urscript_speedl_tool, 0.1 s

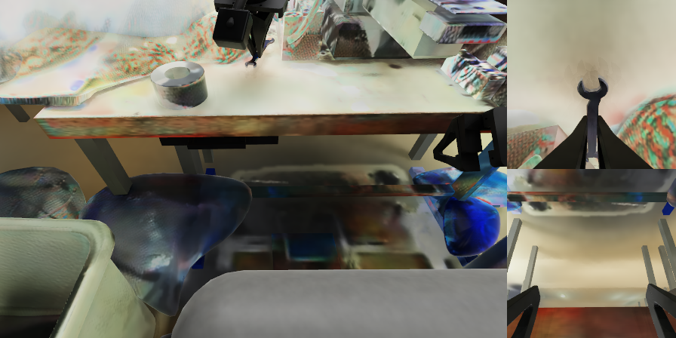R 308 252 259, -1 82 57, -100 0 -2, 89. L 4 183 450, 6 97 23, -95 -1 31, 8. Base. Camera 214, -1 74 68, 100 2 0

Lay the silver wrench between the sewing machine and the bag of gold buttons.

speedl(in_tool([0.000, 0.000, 0.000, 0.00, 0.00, 0.00]), a=5) # right
rq_move(3) # right
speedl(in_tool([0.002, 0.001, 0.013, 0.00, 0.00, 0.00]), a=5) # left
rq_move(255) # left
set_base([0.000, 0.000, 0.00])
